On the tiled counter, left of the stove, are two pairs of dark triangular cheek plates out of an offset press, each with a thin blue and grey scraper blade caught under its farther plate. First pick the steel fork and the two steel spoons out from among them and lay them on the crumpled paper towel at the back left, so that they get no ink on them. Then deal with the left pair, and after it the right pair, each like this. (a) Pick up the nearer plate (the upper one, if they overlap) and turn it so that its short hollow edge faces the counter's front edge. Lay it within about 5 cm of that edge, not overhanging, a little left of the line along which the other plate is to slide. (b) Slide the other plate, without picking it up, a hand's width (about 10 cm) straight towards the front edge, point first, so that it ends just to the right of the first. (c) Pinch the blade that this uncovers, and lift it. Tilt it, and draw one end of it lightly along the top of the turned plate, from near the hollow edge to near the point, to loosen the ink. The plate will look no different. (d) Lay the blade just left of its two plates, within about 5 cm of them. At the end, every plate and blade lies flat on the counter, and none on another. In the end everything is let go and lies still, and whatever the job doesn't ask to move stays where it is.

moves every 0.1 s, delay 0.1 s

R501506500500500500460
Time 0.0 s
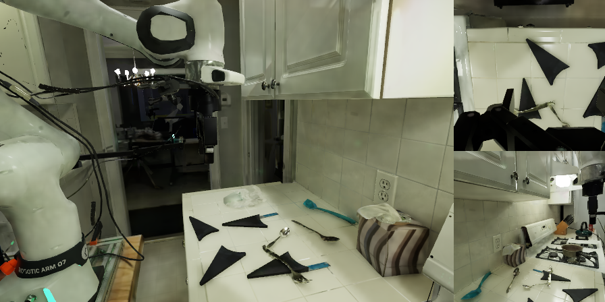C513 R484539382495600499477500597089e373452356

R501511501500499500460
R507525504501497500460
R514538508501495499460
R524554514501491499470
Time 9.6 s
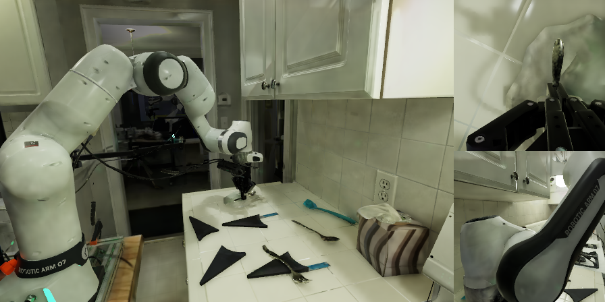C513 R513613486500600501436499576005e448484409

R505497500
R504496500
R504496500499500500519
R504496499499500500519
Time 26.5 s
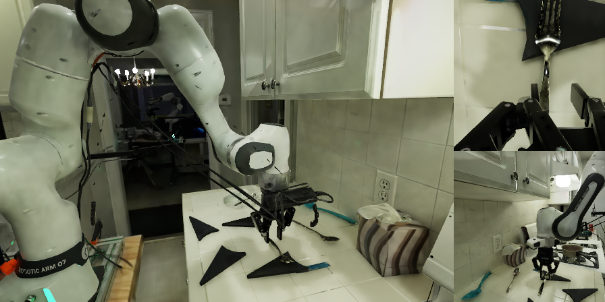C513 R530608403500600501405500469040e449465368

R508510500
R506512500
R505513499
R504512498
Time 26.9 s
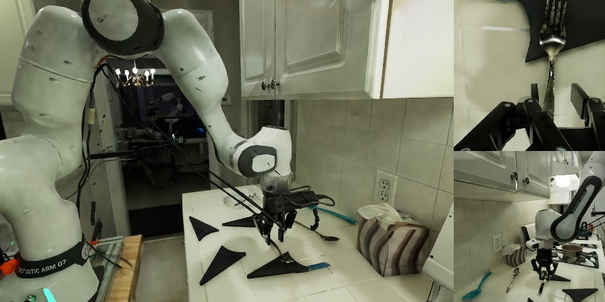C513 R531610403499600501404499471040e452466368

R503512498
R503510498
R503508498
R503507498
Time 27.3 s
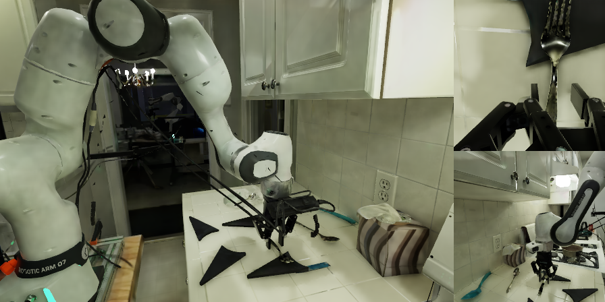C513 R531614403499600501404499471040e454468368

R503505498
R502504498
R502503499
R502502499
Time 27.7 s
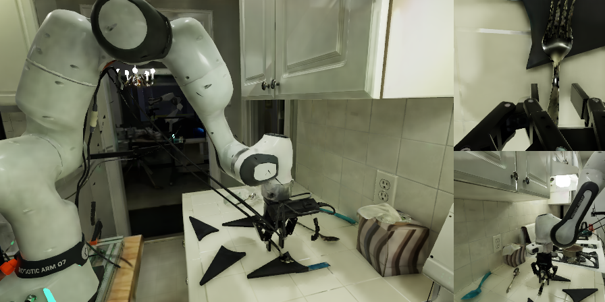C513 R531615403499600501404499471040e455469368

R502501499
R502500499
R502500498
hold
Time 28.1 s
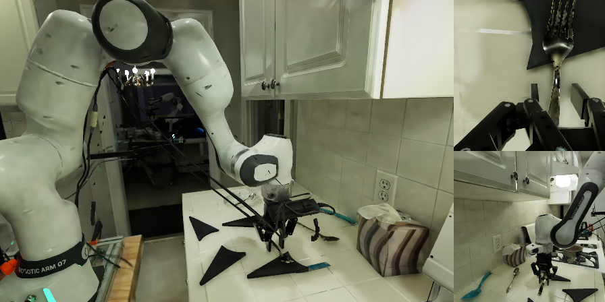C513 R531616403499600501404499471040e455469369

hold
hold
hold
hold
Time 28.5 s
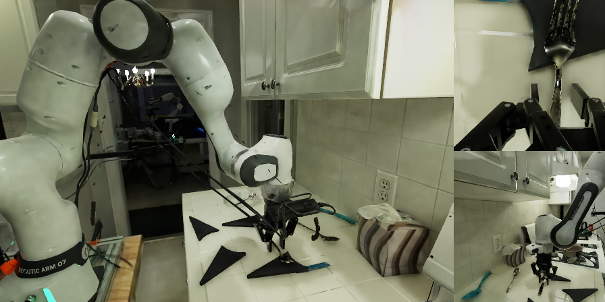C513 R532616403500600500404500471040e455469369

hold
R499500500500500500460
R499500500500500500460
R499500500500500500463
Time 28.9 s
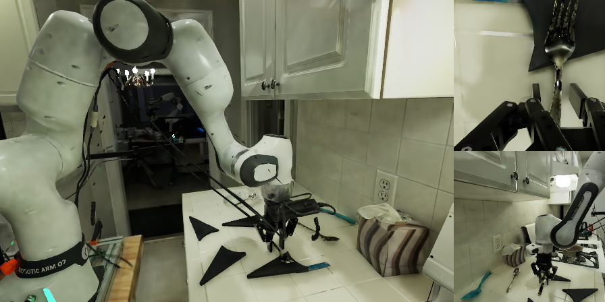C513 R532616403500600500404500471032e455469369

R499500500500500500474
R499500500500500500484
R499500500500500500491
R499500500500500500491
